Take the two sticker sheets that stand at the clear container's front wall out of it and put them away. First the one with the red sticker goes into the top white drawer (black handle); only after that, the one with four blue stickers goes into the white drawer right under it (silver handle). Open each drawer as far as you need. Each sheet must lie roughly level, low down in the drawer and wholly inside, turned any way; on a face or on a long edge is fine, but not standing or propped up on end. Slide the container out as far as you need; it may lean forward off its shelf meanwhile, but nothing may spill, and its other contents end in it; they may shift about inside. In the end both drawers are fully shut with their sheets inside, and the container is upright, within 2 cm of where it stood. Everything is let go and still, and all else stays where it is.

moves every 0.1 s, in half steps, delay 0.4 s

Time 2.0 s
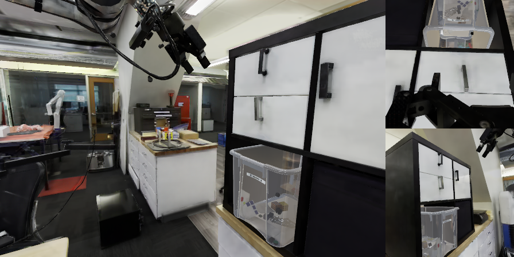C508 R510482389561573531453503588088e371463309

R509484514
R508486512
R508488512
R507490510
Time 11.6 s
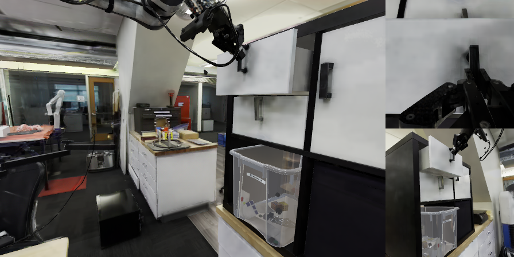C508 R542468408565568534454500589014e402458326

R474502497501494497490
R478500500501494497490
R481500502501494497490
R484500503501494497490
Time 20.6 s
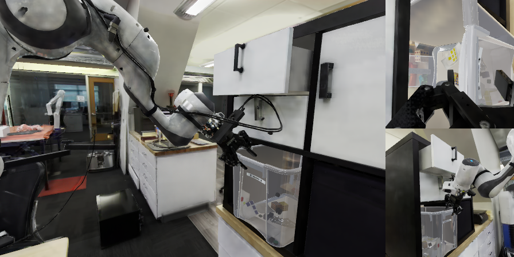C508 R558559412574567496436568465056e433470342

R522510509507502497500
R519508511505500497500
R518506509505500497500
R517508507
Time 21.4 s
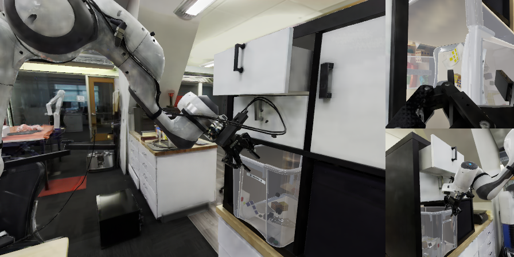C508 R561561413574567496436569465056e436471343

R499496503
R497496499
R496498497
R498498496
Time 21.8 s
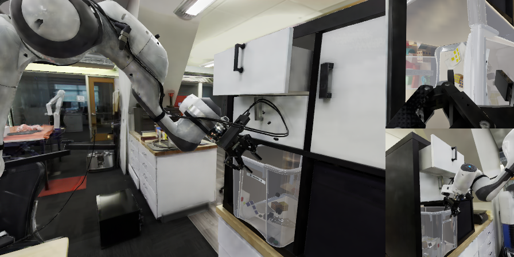C508 R563563413575566497437570467056e438473343

R498498496
R496498497
R496498497
R496498497
R496498497
R496498497
R496498497
R496498497
R496498497
R496498497
R496500497
R496500497
R496500497
R496500497
R496500497497500499460
R498500496497500499460
R499500498499500498460
R499500498500500500460
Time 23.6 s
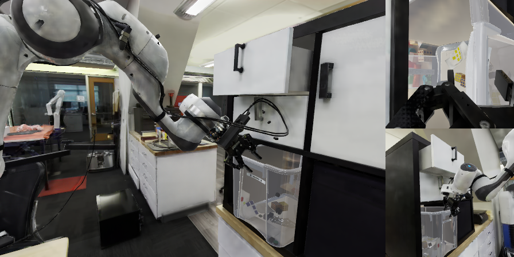C508 R563562414575566498437570467056e438473343

R499500498500502500466
R502500499500502500476
R499506498500502500480
R499506498500502500480
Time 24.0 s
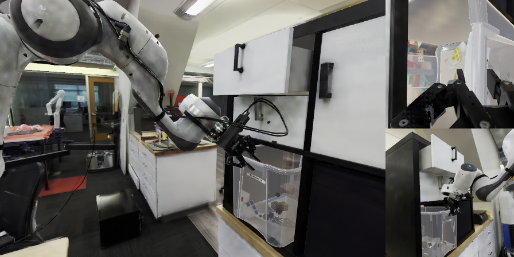C508 R562562414575566498437570466029e438472343

R499506498500502500480
R501504497
R501504497
R501504497
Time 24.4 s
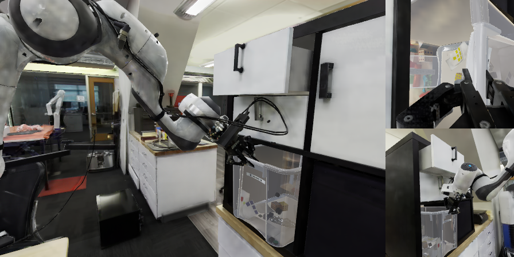C508 R562562414575566498437570466019e438472343

R501504497
R494504496
R486504494
R472504489
R459504484
R440504478
R425504474
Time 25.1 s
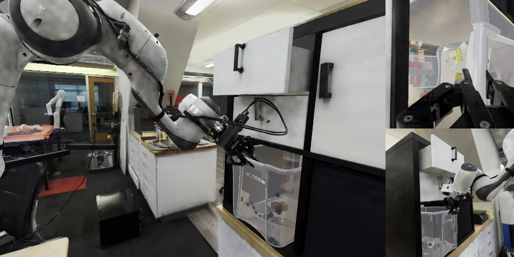C508 R562562414575566498437570467019e437472343

R409504468
R399504465
R392504461
R395504462
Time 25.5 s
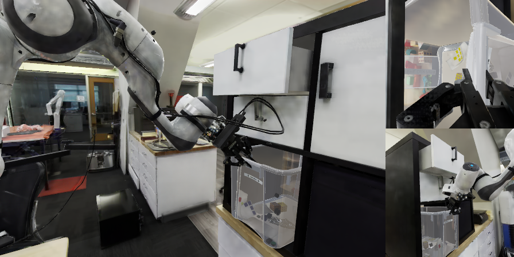C508 R559562413576565497437571468019e435470342

R415504470
R425504474
R435502480
R441502484
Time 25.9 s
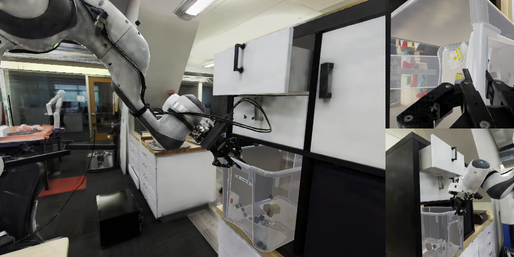C508 R548562409576565496437571468019e427466339

R455502490
R459502493
R464502495
R465502497
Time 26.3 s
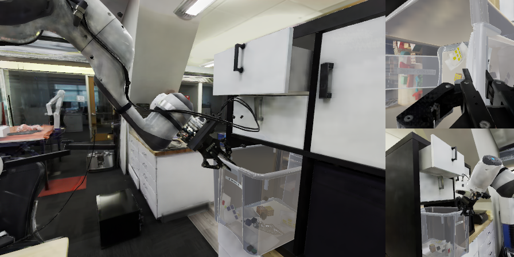C508 R539562405576565495437571468019e420463337

R466502499499494503490
R471502501499494503490
R471502501499494503490
R470500501499494503490
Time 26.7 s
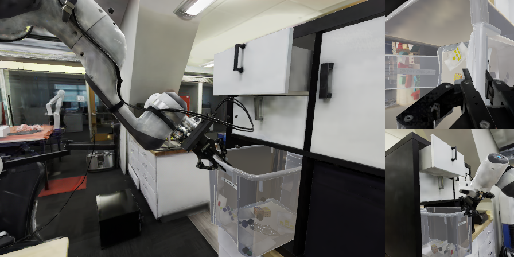C508 R535562403576565495437571468019e416462335

R472500502499494503490
R476500505501494502490
R481500507
R484500508501494502490
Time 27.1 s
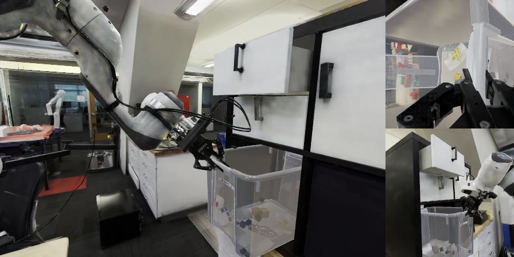C508 R532562402576565495437571468019e414461334

R486500509501494502490
R487500511501494502490
R489500510501494502490
R492500511501494502490
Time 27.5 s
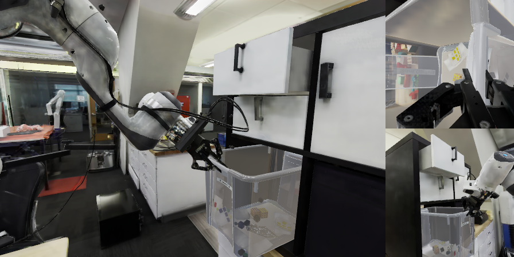C508 R531562401576565495437571468019e413460334

R494500510
R496500511
R500500509
R502500508
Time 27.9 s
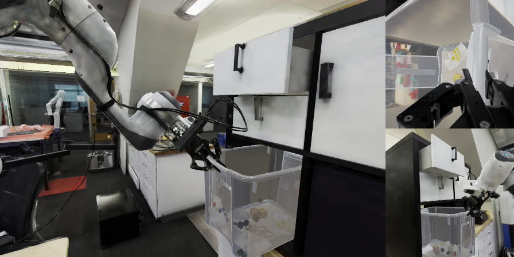C508 R530562401576565495437571468019e412460333

R502500508
R503500505
R503500505
R504500503
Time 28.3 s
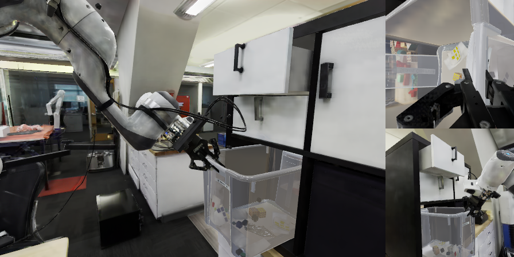C508 R529562401575566496437571468019e412460333

R504500503
R504500503
R504500503
R504500503
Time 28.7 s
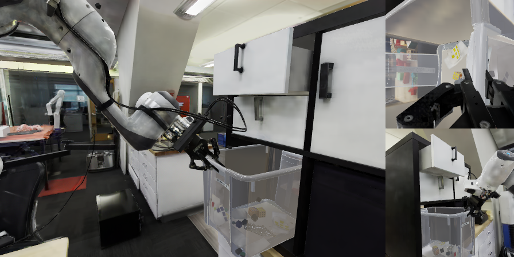C508 R528562402575566497437571468019e412460333

R504500503
R504502503
R504502503
R504502503
R504502503
R504502503
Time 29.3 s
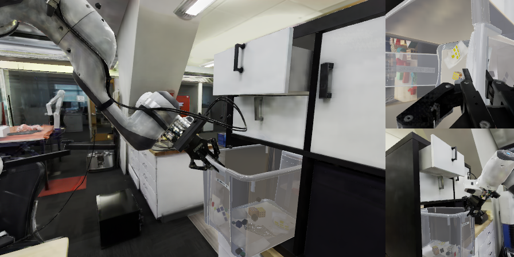C508 R529562402575566497437570467019e412460333

R504502503500502500540
R503502501500502500540
R503502501500502500540
R506498495502506499534
R508494489502506499524
R506494488502506499515
R505494487502506499506
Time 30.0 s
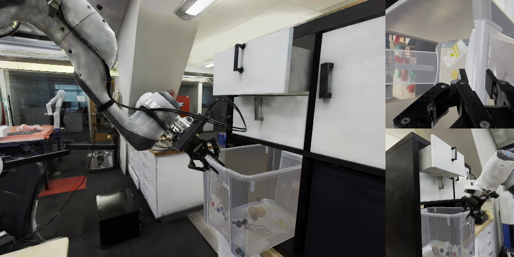C508 R528563403575566498438570465032e412460333

R503496488
R500496491
R499496494
R497496495
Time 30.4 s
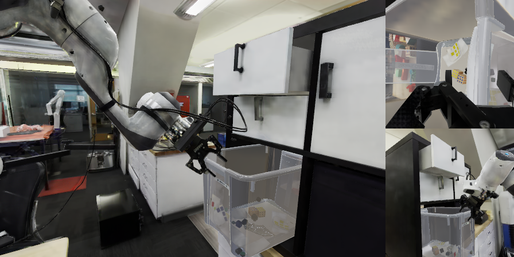C508 R529562403575566498437570465061e413460334

R496496497
R496496497
R495496498
R485488501
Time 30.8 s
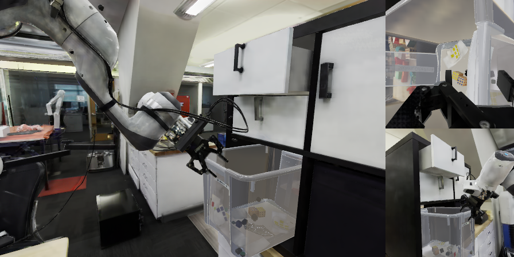C508 R529562402575566497437570466061e413460333

R473480500
R453464500
R435452498
R428448497
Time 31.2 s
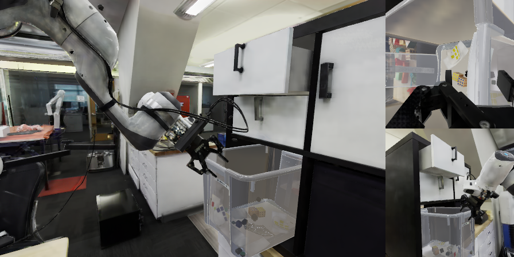C508 R529562402575566497437570467061e412460333

R428448493496496500500
R446466489494496501500
R464482486494496501500
R479496488494496501500
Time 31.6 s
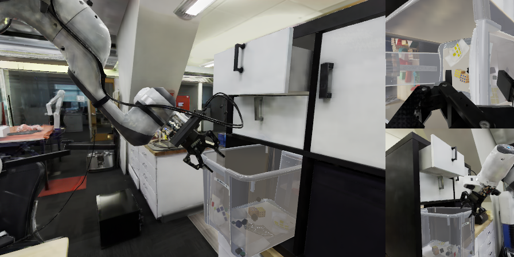C508 R525557404575566497436571470061e408459332

R487504491494496501500
R490508494494496501500
R493506495494496501500
R494502496
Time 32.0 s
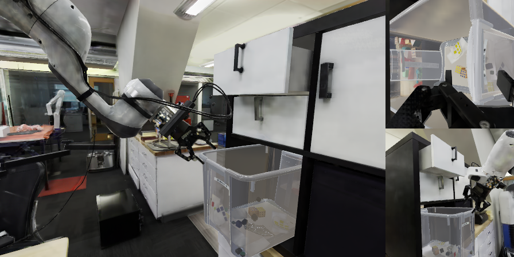C508 R519551403575566497437571470061e400458328

R496500500
R497498499
hold
hold
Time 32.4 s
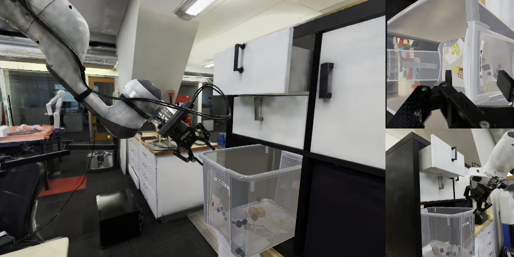C508 R518552403575566497437571468061e399458328

hold
hold
hold
R507490519501498506478
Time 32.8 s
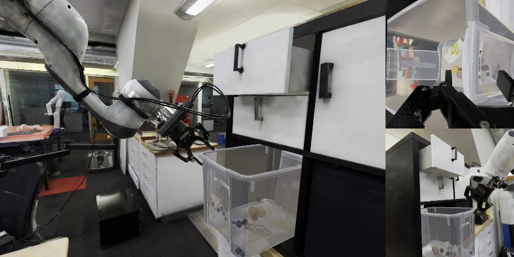C508 R517552402575566497437570466061e398458328

R514480538500494509478
R525464561498488514481
R536454580497486517491
R543458584498486519500
R561478588497488521500
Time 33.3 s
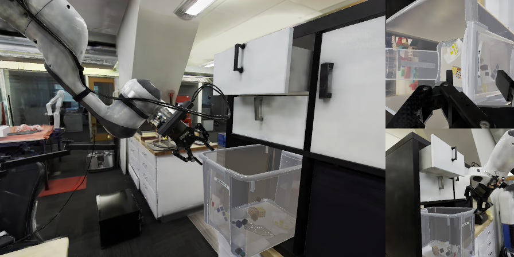C508 R517552403574567497436569466054e398458328

R574500589498490523500
R586514590497492526500
R595540576498498523500
R598560561499504521500
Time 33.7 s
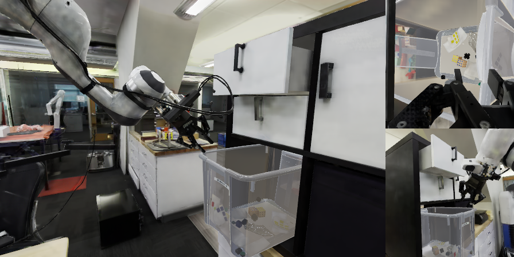C508 R518544411569573501433564462040e401458329

R600576550500508518500
R580562537500506513500
R579564531499508512500
R579564526500510509500
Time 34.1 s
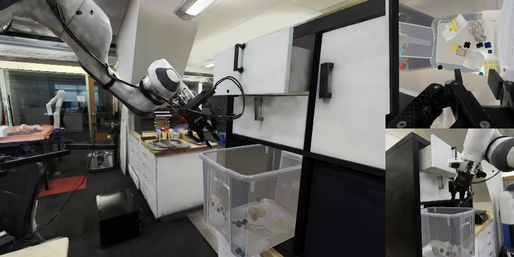C508 R525545420559580502427555459040e411460335

R585570524501512511500
R574558520500510509500
R573566518500510509500
R572574516499508512500
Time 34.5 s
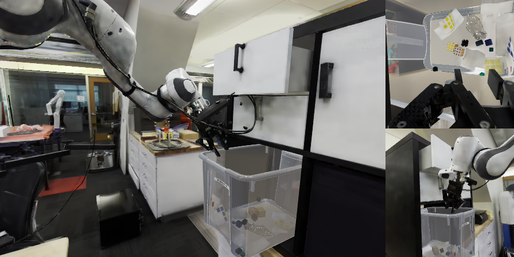C508 R534554424553585499422549461040e423465342

R571582514498508514500
R567592510496504515500
R562600508495502518500
R552590506496500515500
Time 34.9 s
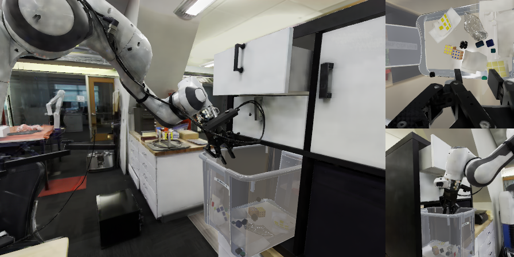C508 R541563425548588497418544465040e431470346

R544592503494498516500
R536594500494496516500
R531582500494496516500
R522576500496500520500
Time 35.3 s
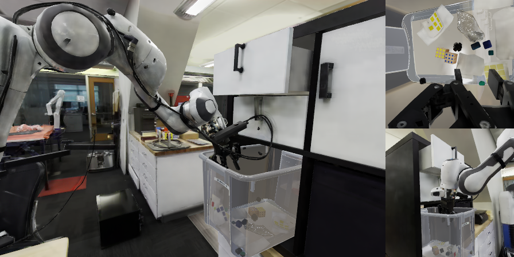C508 R545575425540591494413536465040e439476351

R513570500498504523500
R505550502498510523500
R499534503500514522500
R495518504500518522500
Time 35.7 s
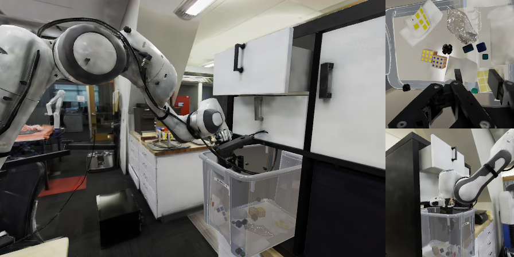C508 R547588424532594491411527462040e446482353

R494512505501520521500
R493510503501520521500
R494512501501522521500
R494514501500522522500
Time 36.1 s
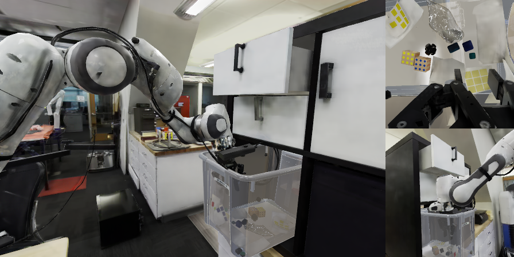C508 R543594423520597488407515466040e449487355

R496516500500524522500
R496516500501526521500
R496516500501526521500
R494516501501528520500
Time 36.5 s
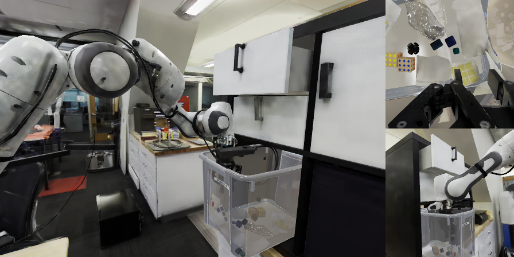C508 R538593423507599486403503474040e450488355

R496514500499528521500
R503514501500524513500
R507516501499522512500
R507516501498522510500
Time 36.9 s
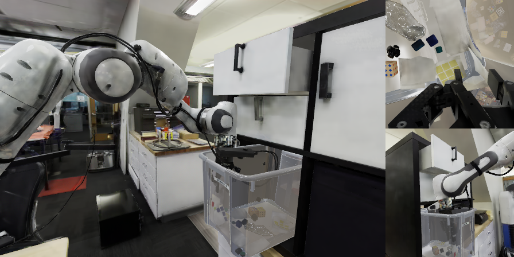C508 R533593423494599486402491482040e452490355

R506516499499522512500
R511514499499520507500
R509514500498520510500
R506514499498520510500
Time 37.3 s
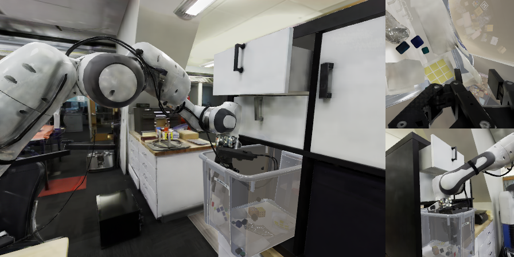C508 R529593423484598486402482489040e454492356

R506514499498520510500
R513516498498516505500
R519516498497514504500
R521516499498512501500
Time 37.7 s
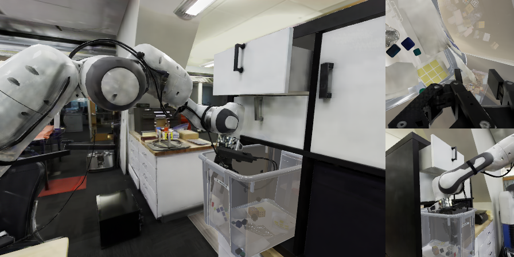C508 R527593423478597487403477494040e455493356

R521516499497512499500
R521516499497512499500
R519514498497510499500
R514510498
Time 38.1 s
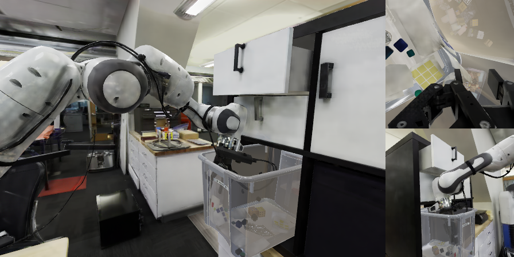C508 R525593423474596488404473497040e456495356

R511506499
R506500499
R502496499
R501496497
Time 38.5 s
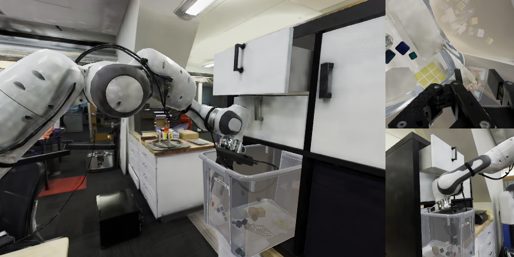C508 R527595423473596489404473502040e457496356

R500498496
R500498496
R498500496
R498500496
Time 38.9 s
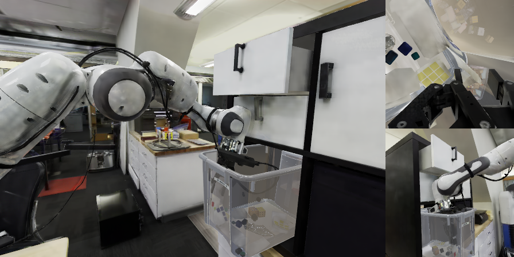C508 R528595423473596489404473503040e458498356

R496500497
R496500497
R496500497
R496500497
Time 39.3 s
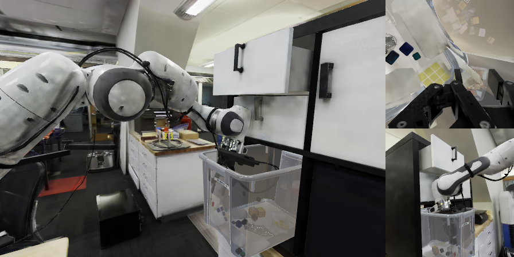C508 R528595423473596488404473503040e458498356

R496500497
R496500497
hold
hold
hold
hold
R502496499
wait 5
R497512499501496502500
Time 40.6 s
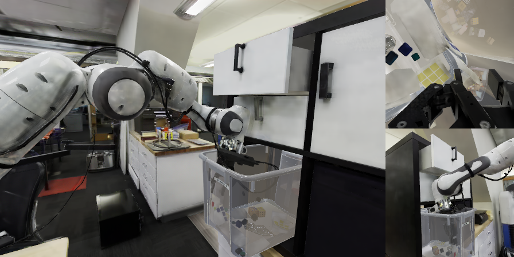C508 R528595423473596488404474503040e458498356

R493522499501494506500
R494534501501494506500
R499540503503494505500
R516536510506494499486
R528530517508494494486
R534522519510494493488
R531518518512486492500
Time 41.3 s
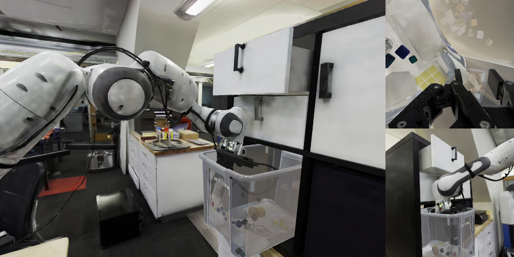C508 R527597422472595487404472503040e458498356

R528516516514480493500
R524514513515476495500
R519512511516474497500
R517510507516472497500
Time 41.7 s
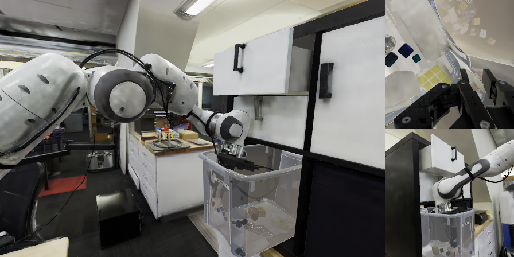C508 R528599423474596488403474501026e458499356

R514506506518472496500
R512504506518472496500
R508500507519470498500
R507498505516470497500
